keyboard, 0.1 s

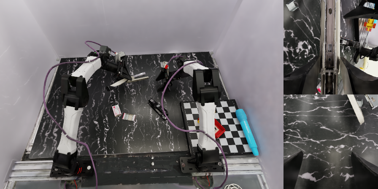R 81 794 592, -92 38 -4, -4 2 100, 78. L -92 743 597, 86 52 1, 50 -83 -24, 34. Camera 835, -2 84 55, 100 2 0

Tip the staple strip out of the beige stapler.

L> f1 s1 i9 e6 j1 x34
